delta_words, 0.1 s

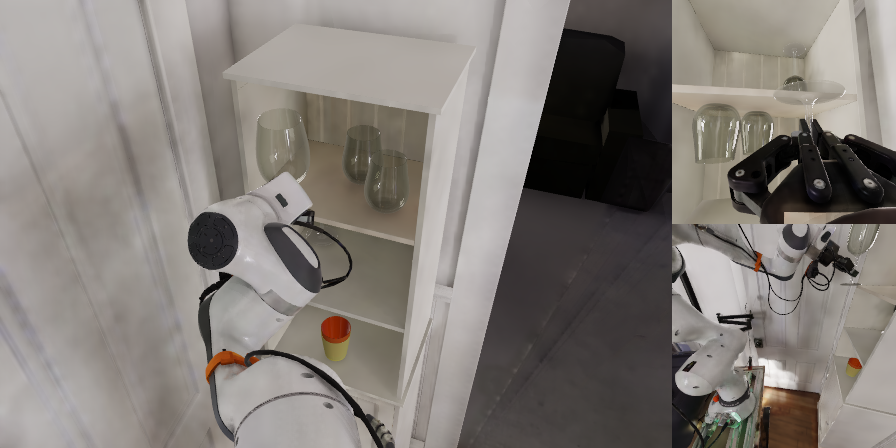R -86 567 780, 19 49 85, -98 0 21, 9. Camera 1124, 0 61 79, 100 0 0

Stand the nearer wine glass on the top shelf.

R right 1 up 1 away 42 tipaway 0 close 9
